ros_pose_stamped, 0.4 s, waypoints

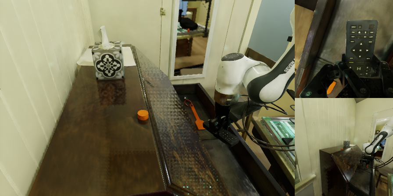R 366 -31 179, -9 1 -100, 82 57 -6, 53. Camera 643 598 744, 6 -84 -54, -100 -7 0
pose: {position: {x: 0.3664, y: -0.0314, z: 0.1790}, orientation: {x: -0.461, y: -0.886, z: 0.014, w: 0.042}}
gripper: {position: 0.0531}

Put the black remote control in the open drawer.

pose: {position: {x: 0.3408, y: -0.0366, z: 0.0661}, orientation: {x: -0.473, y: -0.880, z: 0.014, w: 0.038}}
gripper: {position: 0.0128}
